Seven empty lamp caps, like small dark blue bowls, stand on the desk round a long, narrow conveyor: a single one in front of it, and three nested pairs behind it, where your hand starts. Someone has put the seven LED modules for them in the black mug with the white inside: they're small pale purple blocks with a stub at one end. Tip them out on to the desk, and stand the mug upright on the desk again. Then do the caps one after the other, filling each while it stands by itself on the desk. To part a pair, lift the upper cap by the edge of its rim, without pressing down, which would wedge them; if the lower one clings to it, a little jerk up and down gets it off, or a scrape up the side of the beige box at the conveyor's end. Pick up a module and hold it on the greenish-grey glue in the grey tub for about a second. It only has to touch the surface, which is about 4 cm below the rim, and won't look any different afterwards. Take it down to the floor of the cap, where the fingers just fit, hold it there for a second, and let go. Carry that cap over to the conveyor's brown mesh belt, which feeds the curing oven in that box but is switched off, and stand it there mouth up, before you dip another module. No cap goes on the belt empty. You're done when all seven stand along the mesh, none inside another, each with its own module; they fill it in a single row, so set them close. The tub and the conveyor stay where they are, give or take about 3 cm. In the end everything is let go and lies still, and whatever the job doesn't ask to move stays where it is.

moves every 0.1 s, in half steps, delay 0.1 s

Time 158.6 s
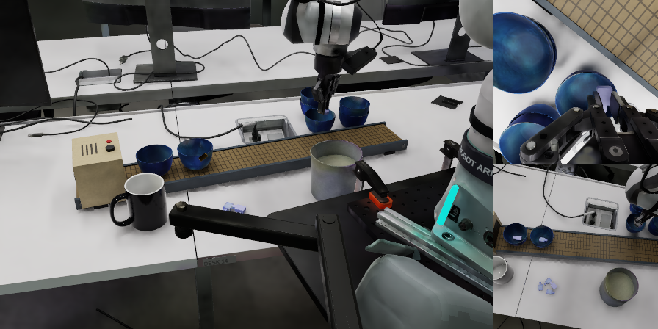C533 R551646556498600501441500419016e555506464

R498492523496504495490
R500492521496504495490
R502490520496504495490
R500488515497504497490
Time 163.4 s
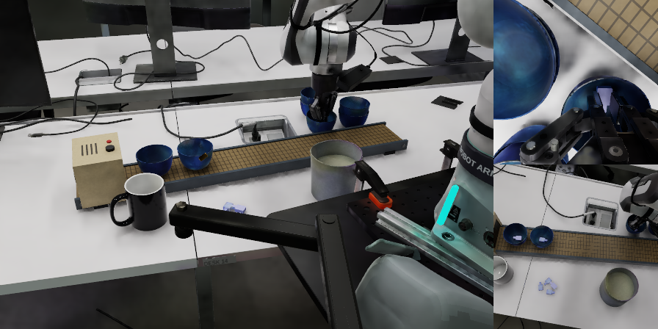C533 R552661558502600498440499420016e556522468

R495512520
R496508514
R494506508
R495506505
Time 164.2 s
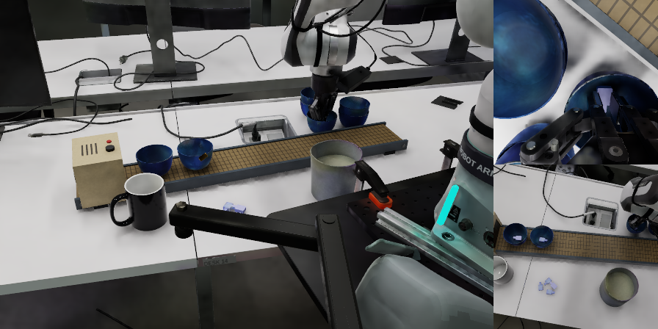C533 R552662561500600500440500420016e557524468

R498506499
R498506499
R498506499
R498506499
R497506497
R497506497
R497506497
R497504497
R499502496
R499502496
R499502496
R499502496
R499502496
R499502496
R499502496
R499502496
R499502496
R499502496
R499502496
R499502496
R499502496
R499502496
R499502496500500500514
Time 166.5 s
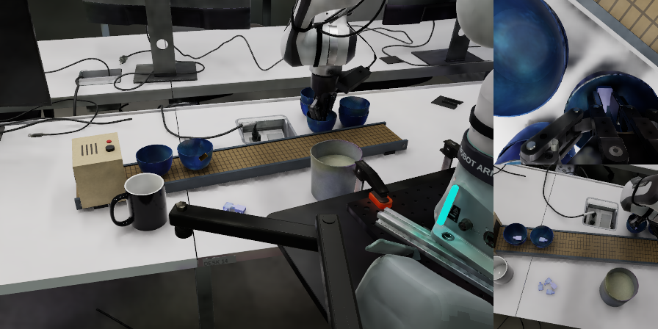C533 R552662561500600500440500420016e558524468

R499502496500500500509
R499502496500500500509
hold
R500502494
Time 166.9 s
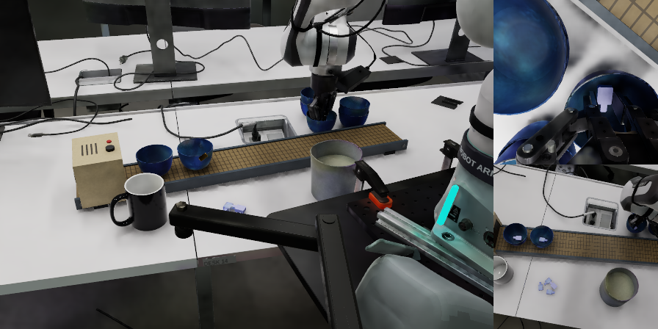C533 R552662561500600500440500420025e558524468

R500502494
R500502494
R500502494
R500502494
R500502494
R501502496
R501460496
R501418496
R498400492
R496388487503500497500
R489388470506500492500
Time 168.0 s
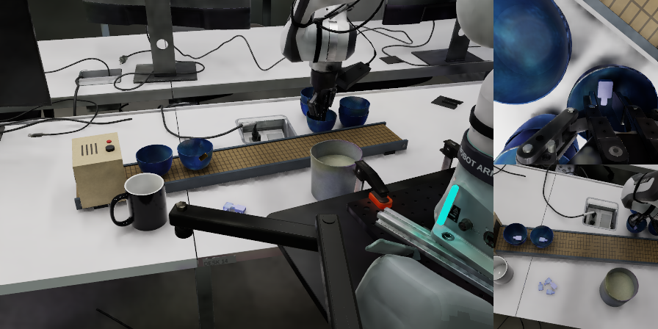C533 R551659562500600501439500421025e558523468

R485394454507500490500
R483412447509500487500
R484426442509500487500
R489446447509500489500
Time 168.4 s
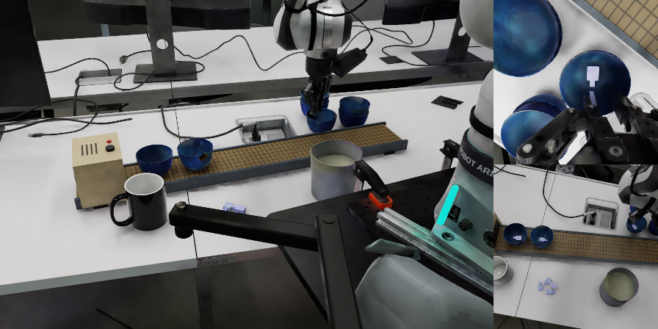C533 R548649561502600504439504421025e553513465

R497460451507500490500
R503482460509500489500
R508496469509500489500
R510492478508500492500
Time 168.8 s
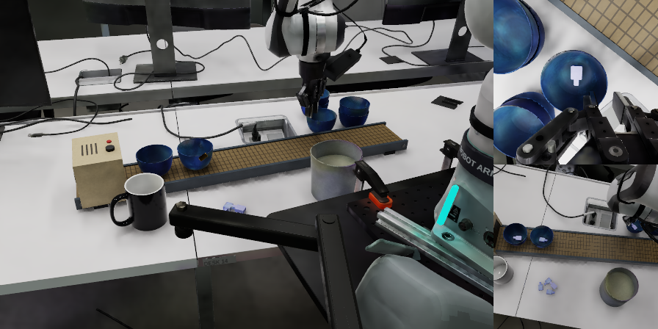C533 R544648555506599508440510421025e548508461

R511496488508500492500
R514498498507500494500
R515498502507500494500
R514498504507500494500
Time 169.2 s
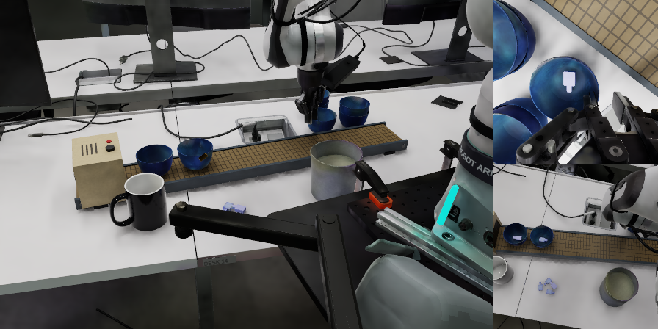C533 R544652552508599510440513421025e546509460

R510498507507500494500
R508496508505500496500
R505496511505500496500
R504494513505500496500
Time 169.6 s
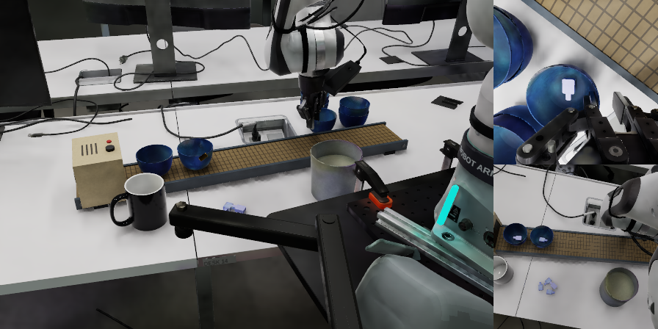C533 R545654552509599511440514421025e545511461

R502490514505500496500
R501484516505498496500
R501480516505498496500
R500478515506498498500
